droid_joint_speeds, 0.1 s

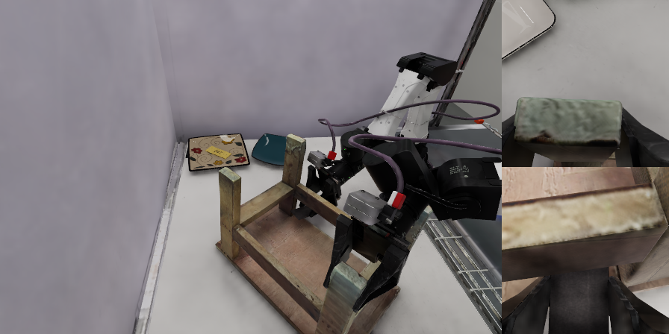R joints 29 101 38 43 1 1, 397 -83 65, 83 44 -34, 47 -88 -1, 37. L joints -26 95 78 -22 -60 -34, 432 247 229, 73 61 -32, 63 -77 -2, 48. Camera 583 472 644, -5 -79 -61, -100 6 0

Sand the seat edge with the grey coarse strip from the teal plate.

[-0.01, 0.00, 0.01, -0.01, -0.01, 0.00, 1.00, 0.00, 0.00, 0.00, 0.00, 0.00, 0.00, 0.94]
